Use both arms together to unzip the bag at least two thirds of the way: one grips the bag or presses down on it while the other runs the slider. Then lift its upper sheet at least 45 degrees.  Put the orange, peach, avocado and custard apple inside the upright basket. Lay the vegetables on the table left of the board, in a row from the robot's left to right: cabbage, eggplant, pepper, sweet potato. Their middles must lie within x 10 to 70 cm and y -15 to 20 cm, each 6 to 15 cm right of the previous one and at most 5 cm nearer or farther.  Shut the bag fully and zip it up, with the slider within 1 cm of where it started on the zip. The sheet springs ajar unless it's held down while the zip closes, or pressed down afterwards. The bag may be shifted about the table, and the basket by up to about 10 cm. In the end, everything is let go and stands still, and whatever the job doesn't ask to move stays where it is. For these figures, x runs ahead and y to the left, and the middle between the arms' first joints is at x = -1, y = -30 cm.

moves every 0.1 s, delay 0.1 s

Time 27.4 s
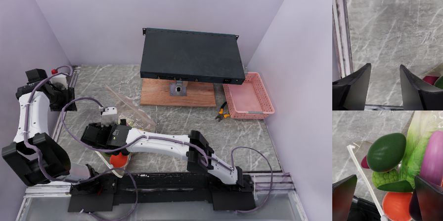C559 R443678324468568566594520526086 L395673356498588548600499505044

R499504504499507503500
R497508507497514507500
R493517512495520510500
R489526516494523511500
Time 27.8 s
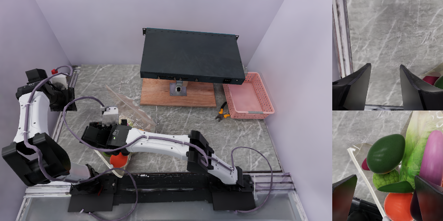C559 R443677325469567567595523520086 L395673356498588548600499505044

R486540520495518508500
R487551521496513503500
R489548518498507500500
R487540516499504501500
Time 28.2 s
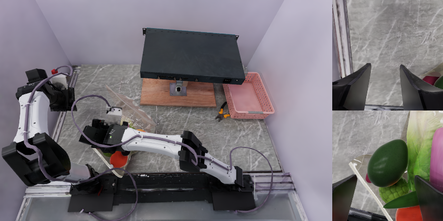C559 R440685329475568569595530504086 L395673356498588548600499505044

R487525511500502502500
R491518508
R494515507
R496514505
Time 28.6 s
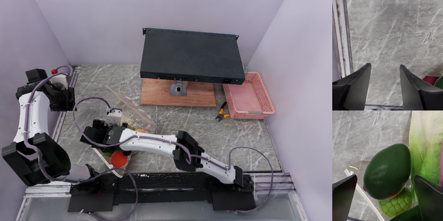C559 R438690331475568569595532503086 L395673356498588548600499505044

R496513505499501500460
R497512504499501500460
R498509503499501500460
R500507501499501500460
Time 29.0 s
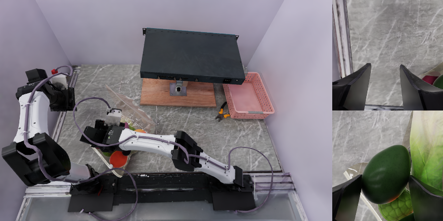C559 R437692332476568570595532502068 L395673356498588548600499505044

R500506501499500499460
R500506500499500499460
R504497496
R508488491
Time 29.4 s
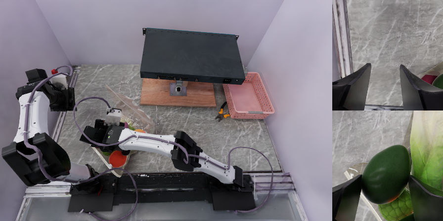C559 R437692333475567570594533502068 L395673356498588548600499505044

R512474487
R515461484
R517449482
R515437481
